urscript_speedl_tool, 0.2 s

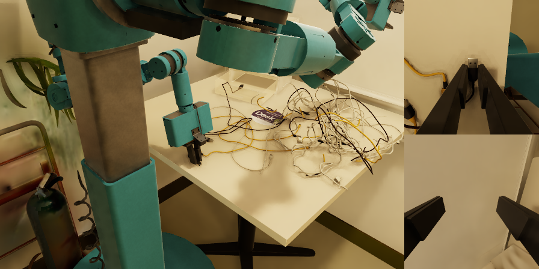R 603 249 1117, 73 43 54, -30 90 -30, 71. L -20 599 828, 16 97 -15, -73 2 -68, 13. Camera 616, 0 53 85, 100 0 0

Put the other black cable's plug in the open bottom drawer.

speedl(in_tool([0.000, 0.000, 0.000, 0.00, 0.00, 0.00]), a=5) # right
rq_move(0) # right
speedl(in_tool([-0.011, -0.003, -0.010, -0.01, -0.03, 0.00]), a=5) # left
rq_move(255) # left
